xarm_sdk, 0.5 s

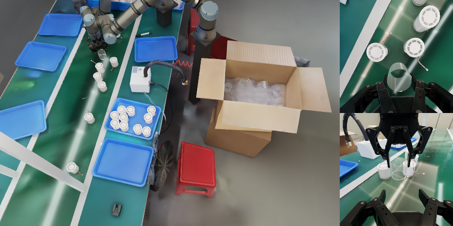R 605 -307 74, 29 82 -49, 94 -33 0, 81. L 626 -227 104, 0 0 -100, 95 -32 0, 58. Camera 1072 1026 1466, -31 -35 -88, -74 67 0
right.set_servo_cartesian([604.8, -306.7, 73.8, -179.5, -60.8, 70.3])
right.set_gripper_position(791)
left.set_servo_cartesian([626.1, -227.2, 103.9, -179.8, -0.1, 71.2])
left.set_gripper_position(561)

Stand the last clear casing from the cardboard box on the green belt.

right.set_gripper_position(792)
left.set_servo_cartesian([627.4, -232.3, 48.3, -179.7, -0.1, 70.9])
left.set_gripper_position(678)
